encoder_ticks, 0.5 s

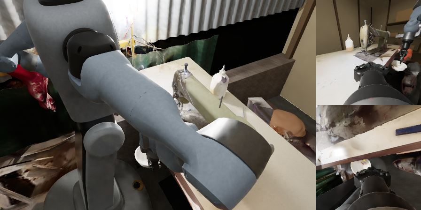R joints -158 -17 64 131 128 1 32, 138 -186 -56, 0 30 -95, -21 -93 -30, 3. L joints 109 -70 -35 -115 -8 -15 42, 251 87 28, 63 -74 -26, -76 -65 0, 0. Camera -67 -675 754, 32 66 -67, 90 -44 0
252,1854,2771,3542,3504,2054,2416,3,3293,1250,1645,744,1959,1882,2522,0

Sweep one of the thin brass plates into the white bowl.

173,1503,2891,3530,3720,2323,2487,0,3293,1250,1645,744,1959,1882,2522,0
